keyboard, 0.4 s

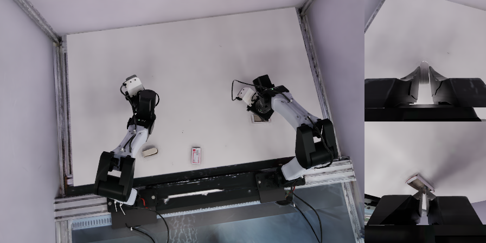R 352 1142 258, 0 100 0, 57 0 82, 6. L -188 1087 339, -41 51 76, 88 1 47, 22. Camera 1163, 0 98 20, 100 0 0

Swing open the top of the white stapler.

R> a3 w1 x1 L> d39 r1 s22 e17 x22
